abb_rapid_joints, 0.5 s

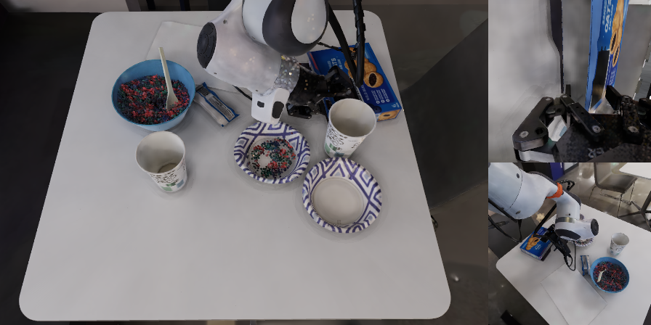R joints -9 56 -6 -87 60 110 -56, 632 29 37, -2 79 -62, -3 62 79, 60. Camera 1069 -230 669, -45 5 -89, 12 99 0
MoveAbsJ [-9.0,56.4,-6.0,-86.9,59.9,110.1,-55.6], vmax, fine, tool0;
g_MoveTo 60.1;

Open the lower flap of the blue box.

MoveAbsJ [-8.9,56.1,-6.4,-87.5,58.9,110.8,-55.1], vmax, fine, tool0;
g_MoveTo 60.3;
